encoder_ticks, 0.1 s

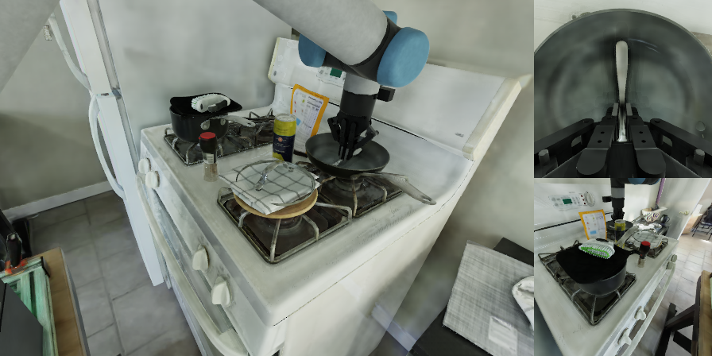R joints -190 -47 72 -116 -90 -18, 757 2 73, 0 0 -100, 15 -99 0, 6. Camera 245 -358 373, 50 67 -55, 82 -57 4
-114,1516,2870,734,1023,1838,6

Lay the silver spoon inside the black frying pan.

-115,1519,2873,729,1022,1837,0
